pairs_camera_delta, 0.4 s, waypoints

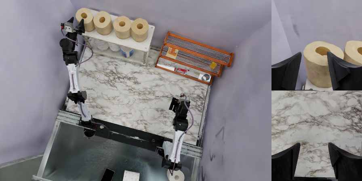R 296 96 1294, 16 -54 83, 97 22 -4, 67. L -362 -441 1134, 21 -97 -10, 98 21 -6, 59. Camera 1522, 0 -18 -98

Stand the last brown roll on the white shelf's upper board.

R: position x=+0 y=+0 z=+0 grip=+1 | L: position x=-14 y=+70 z=-25 rotation rx=+0.4 ry=-0.1 rz=+0.0 grip=+1
